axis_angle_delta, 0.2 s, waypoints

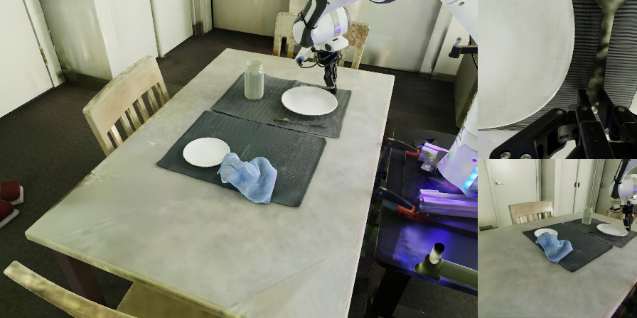R 425 -379 18, -29 0 -96, 4 -100 -1, 15. Camera 264 914 703, 30 -71 -63, -92 -39 0

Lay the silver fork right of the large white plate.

position: 0.9 -0.7 -0.2; rotation: -0.50 -0.68 -0.54 0.7; gripper: 0.0
